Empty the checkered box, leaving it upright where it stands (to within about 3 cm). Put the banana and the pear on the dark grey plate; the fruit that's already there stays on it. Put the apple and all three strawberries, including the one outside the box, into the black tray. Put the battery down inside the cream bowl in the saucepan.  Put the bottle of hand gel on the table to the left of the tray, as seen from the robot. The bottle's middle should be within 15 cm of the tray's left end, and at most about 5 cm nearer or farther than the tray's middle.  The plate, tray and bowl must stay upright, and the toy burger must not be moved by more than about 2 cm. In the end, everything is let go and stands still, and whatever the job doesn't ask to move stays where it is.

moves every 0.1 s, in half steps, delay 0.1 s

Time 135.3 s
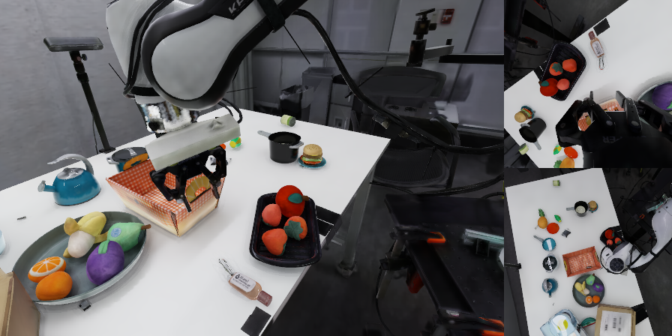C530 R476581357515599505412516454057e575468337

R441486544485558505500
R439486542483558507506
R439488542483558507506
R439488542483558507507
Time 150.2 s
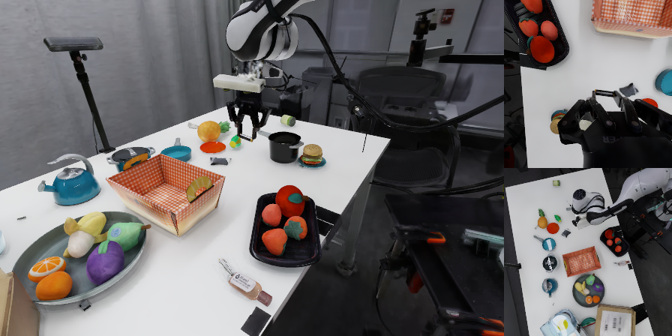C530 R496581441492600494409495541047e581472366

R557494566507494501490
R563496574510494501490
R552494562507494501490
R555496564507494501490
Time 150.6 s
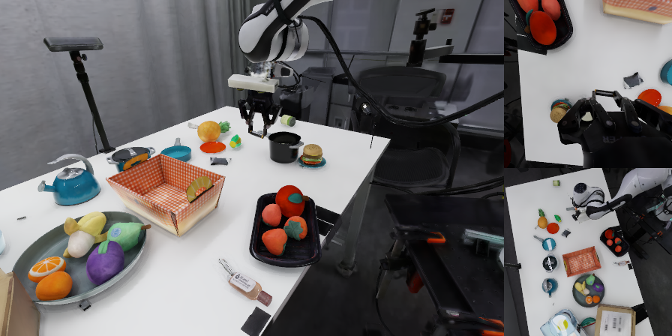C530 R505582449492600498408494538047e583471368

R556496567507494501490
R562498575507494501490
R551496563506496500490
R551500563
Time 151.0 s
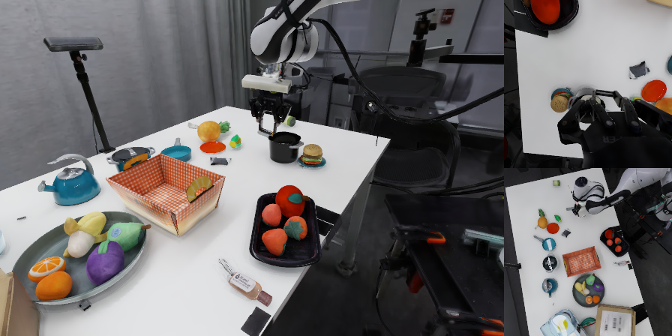C530 R513584458492600501407492535047e585470371

R545502561
R541506560504498501490
R537508558
R529510552
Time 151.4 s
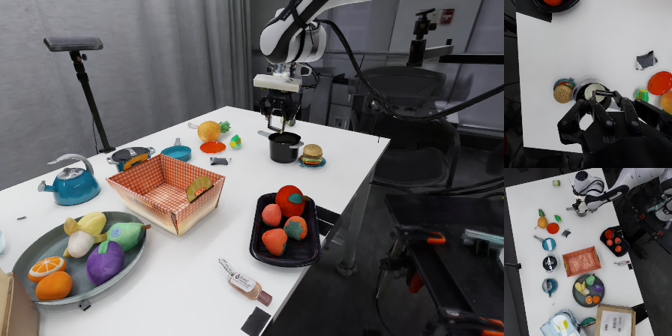C530 R521584465492600502406492534047e587470373

R517508541
R508512533
R501516530
R498520527
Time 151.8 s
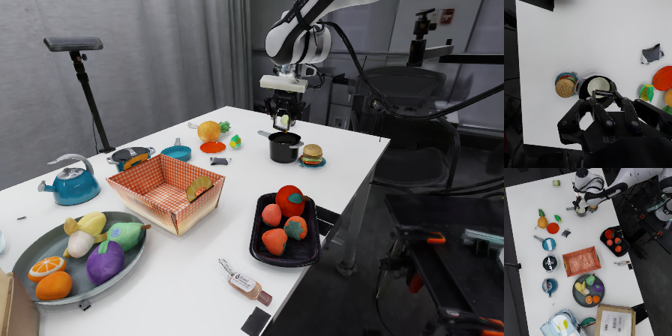C530 R525585468492600503406492533047e588471375

R498520527
R498520527
R498520530
R496516529
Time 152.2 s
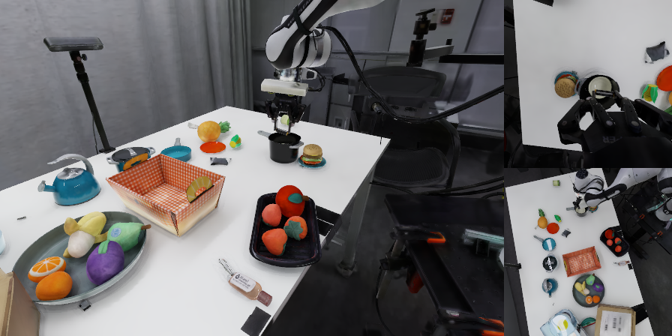C530 R526588469493600503406493533047e588472376

R493512526
R490506523
R487502521
R487500521
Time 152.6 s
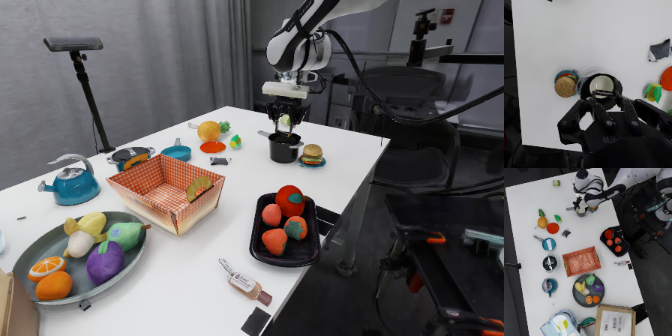C530 R527590470494600503406493533047e587473376

R487500521
R487502521
R488502516
R492504509
R496502502
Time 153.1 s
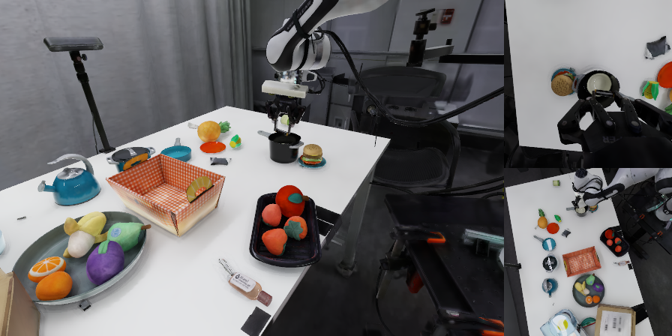C530 R525590472492600504406491533047e587474378

R497500497
R500498494
R502496494
R504496493
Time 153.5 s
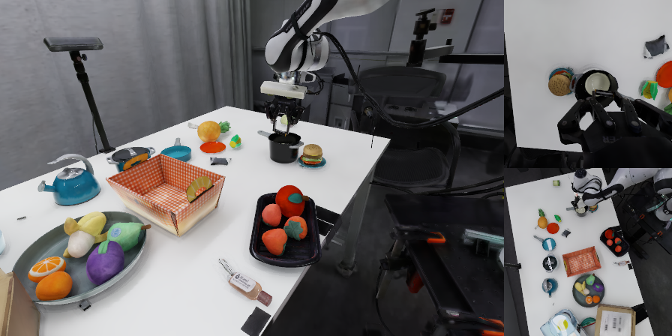C530 R524590473491600504406490533047e587475378

R505498494
R504496495
R504496495
R503496497
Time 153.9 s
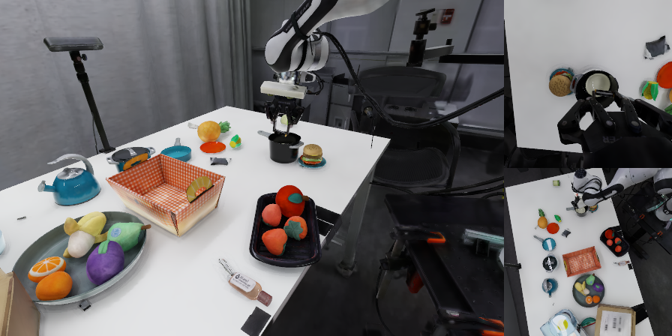C530 R525590473491600503406491533047e587475378

R503496497
R503496497
R503496497
R504496498
R504496498
R504498498
hold
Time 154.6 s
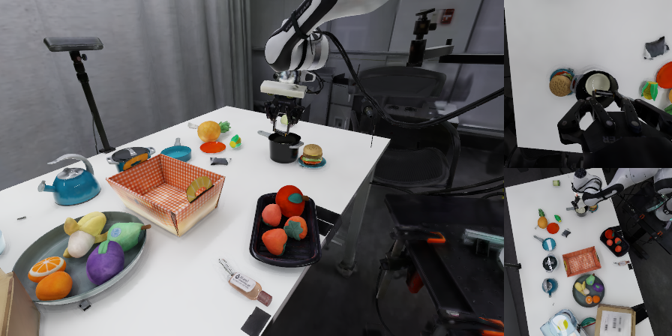C530 R524590472491600503406491533047e587475378

hold
R504502498
hold
hold
hold
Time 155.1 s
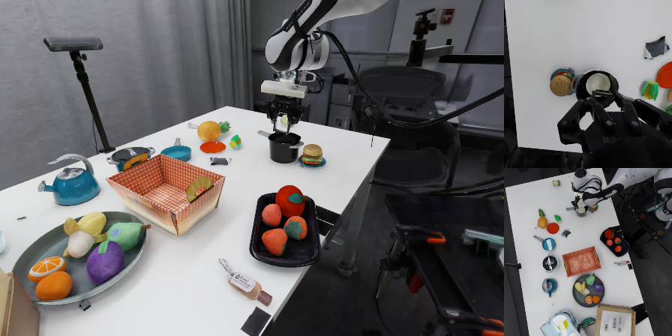C530 R525590472492600503406491533047e587475378

hold
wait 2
R500510500497514500490
R502520501492528501490
R502526501486542501490
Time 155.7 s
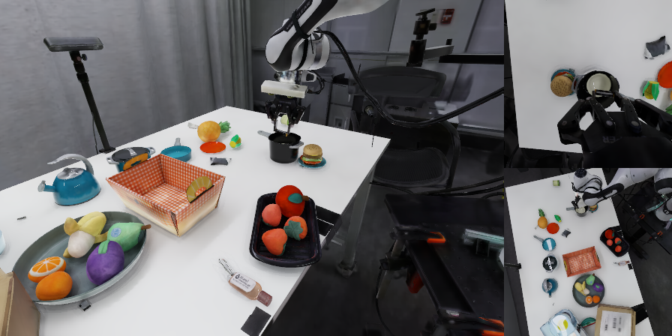C530 R525590472492600502407491536047e587475378

R502532504483548501490
R498546509486542501490
R493554515490534499490
R488550516494524500490
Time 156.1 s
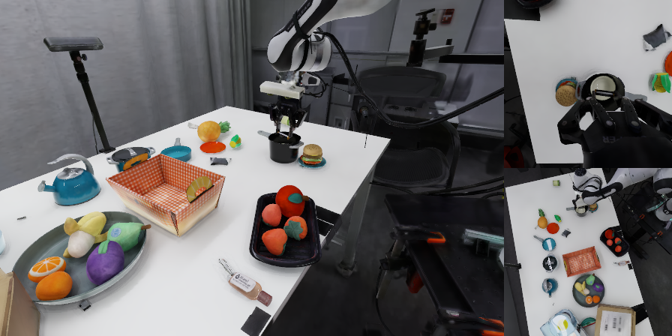C530 R527593470491599497416494554047e587476379

R486548517497514500490
R486542517500508500490
R486538519500506500490
R484532521
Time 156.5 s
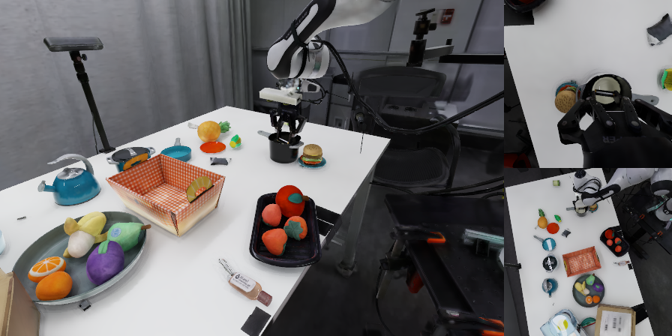C530 R528598470491599495420496559047e586478380

R484530521
R484532521
R484534521
R483534520
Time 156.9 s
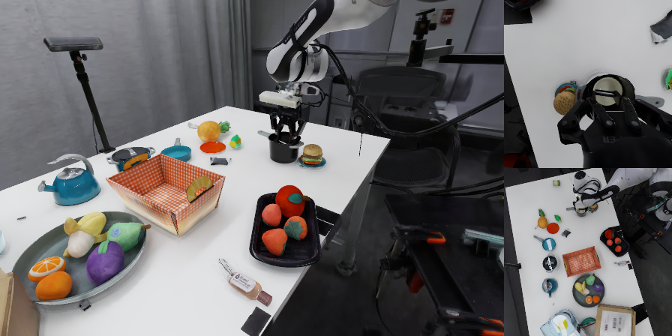C530 R528601470492599494420497560047e585480381

R482530521
R482524521503504503490
R480518523505504504490
R480516523505504504490
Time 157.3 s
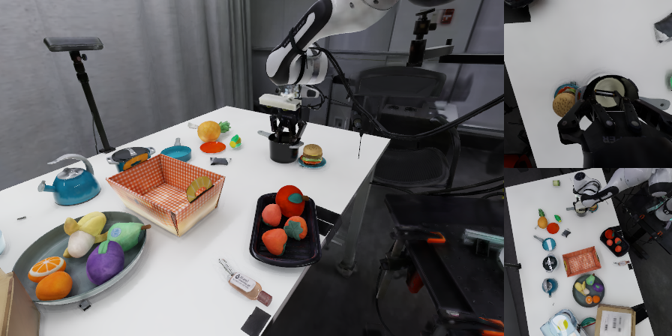C530 R528603469492599494420498560047e584481381

R480516523505504504514
R482516521505504504507
R484516518503504503507
R489514512
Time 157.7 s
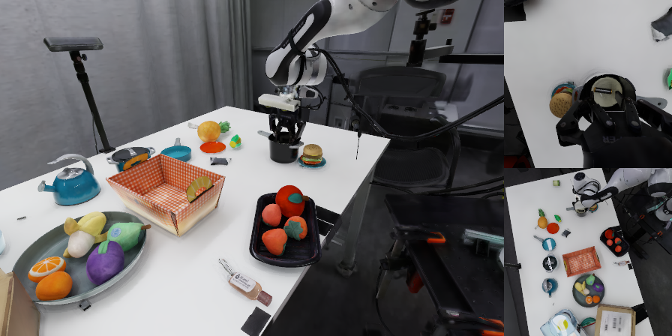C530 R527603471491599495421496561053e584482382

R493508508
R496502505
hold
R500496497
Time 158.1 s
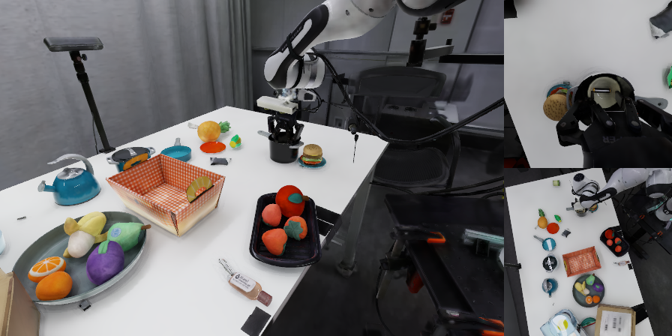C530 R526605473490599496421495561053e584484383

R501496496
R502498494
R502498494
R504498495
R504498495
R504498495
R504498495
R504498495
R504498495
R504498495
R504496495
R503496497
R501496496
R501496496
R500496497
hold
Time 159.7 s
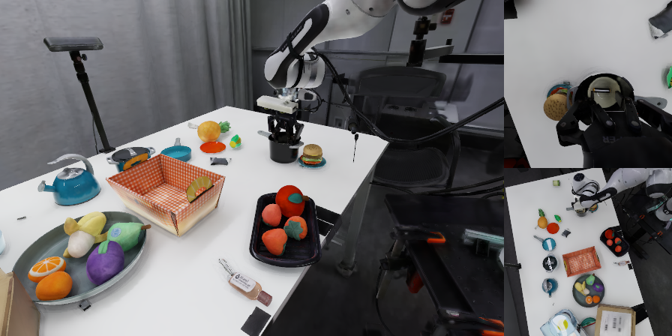C530 R526605472490599496421495562053e584484383

hold
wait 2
R501484498
R501466498
R503446497
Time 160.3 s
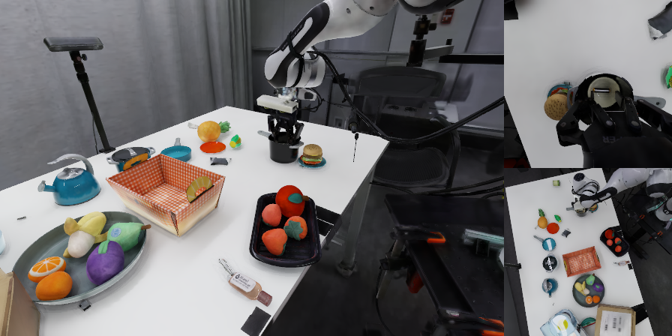C530 R525604472490599496421495562053e584483383

R505434497
R510418495
R514410496
R522394493501498493500
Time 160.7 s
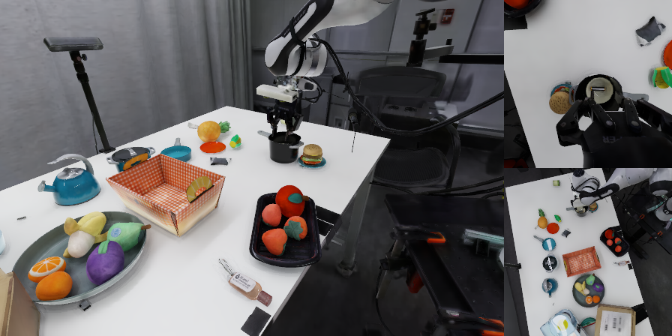C530 R524595472488599495421493561053e586479381

R530380489501500493500
R542380479501500493500
R556384469501500493500
R559410466501502493535
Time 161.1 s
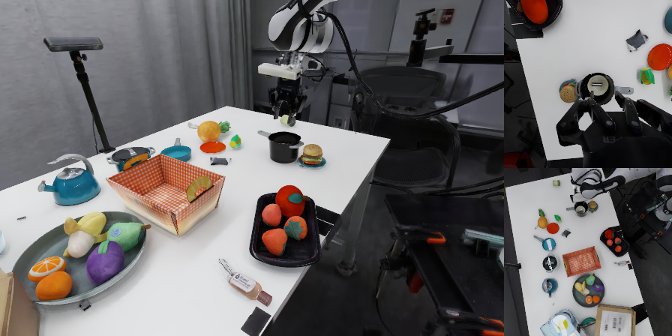C530 R526578471487599495421493561053e590471377

R556434466501502493535
R542464476501502493531
R530486487501502493522
R521498494502502491512
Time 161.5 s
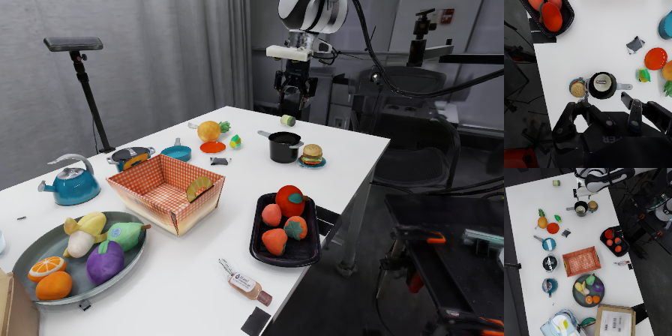C530 R532567467487599494421493561082e596463372

R514504502502500491500
R512502505504500493500
R511500509504500493500
R509498508504502495500
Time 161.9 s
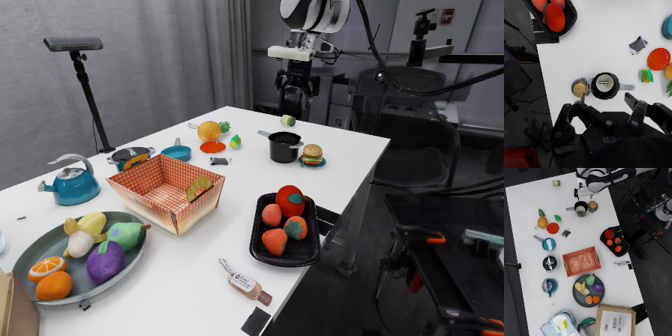C530 R533567465489599494421494561089e596462371

R505498507
R502500504
hold
hold
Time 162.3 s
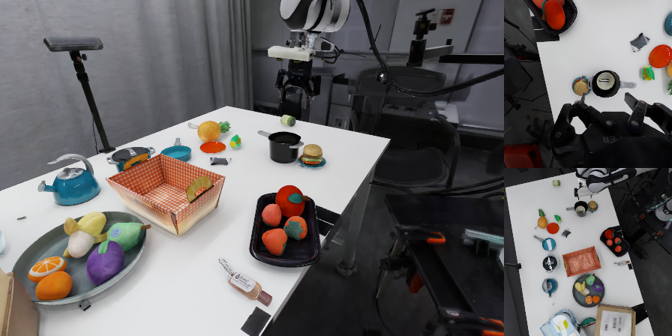C530 R534567466490599495421495561089e596462371

hold
hold
hold
hold
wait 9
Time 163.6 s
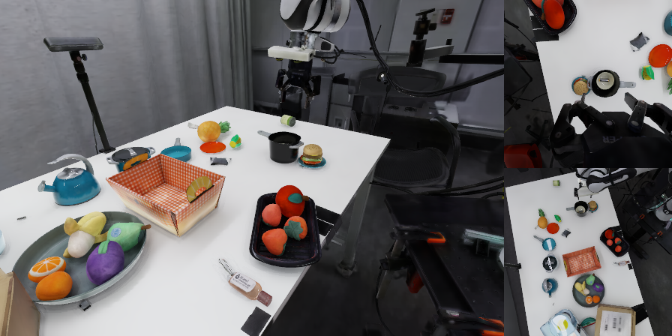C530 R534567466490599496421495561089e596462370

hold
hold
hold
hold
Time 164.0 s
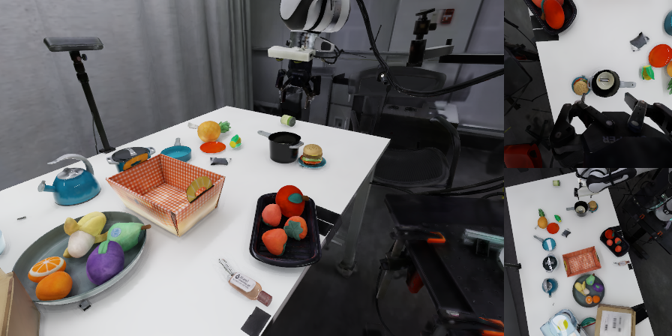C530 R534567466490599496421495561089e596462370

hold
hold
hold
hold
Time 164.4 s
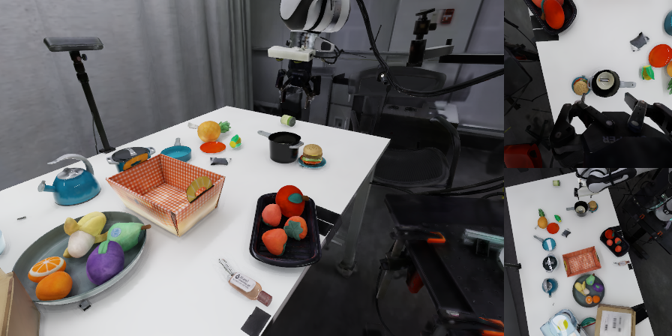C530 R534567466490599496421495561089e596462370

done
